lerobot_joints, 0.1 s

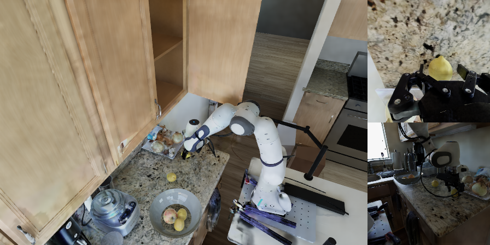R joints 1 24 -10 -127 18 160 -25, 577 -101 21, 15 0 -99, -1 100 0, 86. Camera 114 932 1273, 33 -70 -64, -91 -42 0
{"j1.pos": 1.5, "j2.pos": 24.3, "j3.pos": -10.1, "j4.pos": -127.2, "j5.pos": 18.0, "j6.pos": 160.1, "j7.pos": -24.5, "grip.pos": 98}

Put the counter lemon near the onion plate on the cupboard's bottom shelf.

{"j1.pos": 0.4, "j2.pos": 24.6, "j3.pos": -9.0, "j4.pos": -127.2, "j5.pos": 19.4, "j6.pos": 161.7, "j7.pos": -25.8, "grip.pos": 98}
